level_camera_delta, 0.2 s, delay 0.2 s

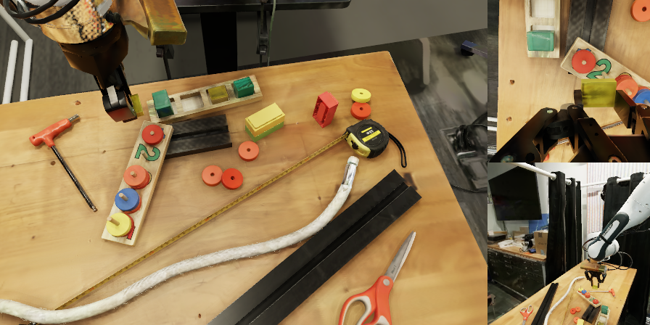R -171 458 330, 2 100 3, 32 2 -95, 33. Camera 601, 0 89 46, 100 0 0

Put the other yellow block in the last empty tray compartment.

R534503541497503500467
